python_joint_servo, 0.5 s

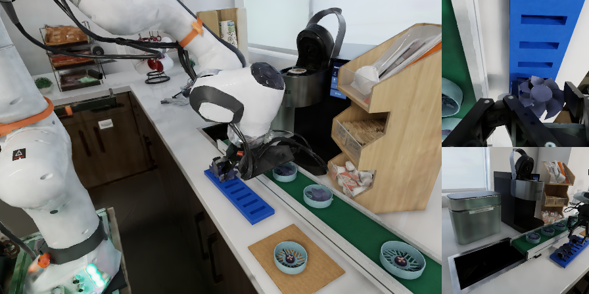R joints -4 -6 -14 -147 33 128 -131, 406 -35 66, 1 48 -88, -100 2 0, 50. Camera 95 -566 488, 41 77 -48, 85 -52 -10
arm.servo_j([-0.071, -0.098, -0.238, -2.564, 0.576, 2.240, -2.281])
arm.gripper.move(0.050)

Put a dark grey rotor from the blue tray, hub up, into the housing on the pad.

arm.servo_j([-0.190, -0.233, -0.120, -2.644, -0.045, 2.428, -1.798])
arm.gripper.move(0.010)
